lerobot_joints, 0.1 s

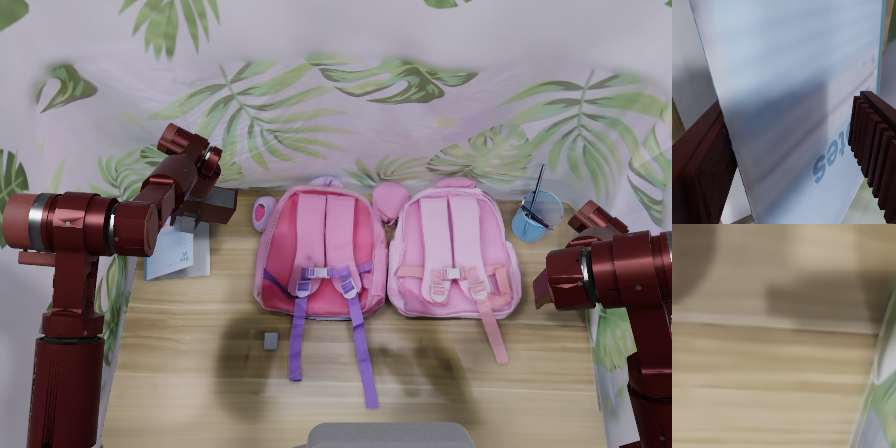R joints 43 109 63 104 -127 -41 130, 381 -412 90, 1 -2 -100, 3 -100 2, 92. L joints 153 -94 -85 -66 24 -48 -18, 568 390 75, 1 40 -91, 2 91 40, 40. Camera 55 45 1228, 40 1 -92, 0 -100 -1
{"right_j1.pos": 42.8, "right_j2.pos": 108.8, "right_j3.pos": 62.5, "right_j4.pos": 104.3, "right_j5.pos": -127.2, "right_j6.pos": -41.1, "right_j7.pos": 130.2, "right_grip.pos": 100, "left_j1.pos": 152.8, "left_j2.pos": -94.0, "left_j3.pos": -85.3, "left_j4.pos": -66.1, "left_j5.pos": 24.4, "left_j6.pos": -48.4, "left_j7.pos": -17.7, "left_grip.pos": 43}

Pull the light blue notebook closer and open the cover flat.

{"right_j1.pos": 42.8, "right_j2.pos": 108.8, "right_j3.pos": 62.5, "right_j4.pos": 104.3, "right_j5.pos": -127.2, "right_j6.pos": -41.1, "right_j7.pos": 130.2, "right_grip.pos": 100, "left_j1.pos": 151.4, "left_j2.pos": -93.2, "left_j3.pos": -85.2, "left_j4.pos": -67.0, "left_j5.pos": 24.7, "left_j6.pos": -48.5, "left_j7.pos": -17.0, "left_grip.pos": 43}
